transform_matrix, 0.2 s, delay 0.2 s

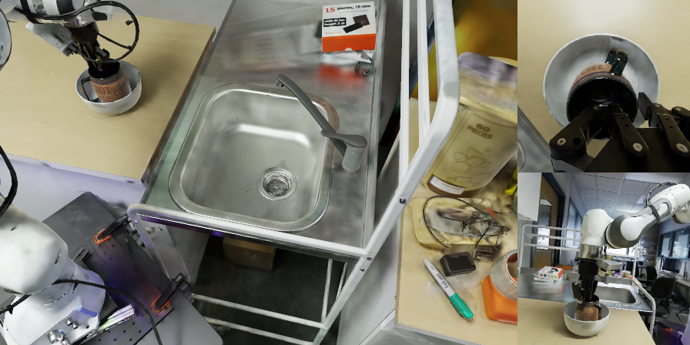R 392 412 94, -2 7 -100, -13 99 7, 33. Camera 109 -500 809, 40 40 -82, 71 -71 0
matrix: -0.992 -0.129 -0.018 0.392 -0.130 0.989 0.070 0.412 0.008 0.072 -0.997 0.094; gripper: 0.033

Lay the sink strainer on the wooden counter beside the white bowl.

matrix: -0.998 -0.067 -0.010 0.408 -0.068 0.995 0.077 0.380 0.005 0.077 -0.997 0.163
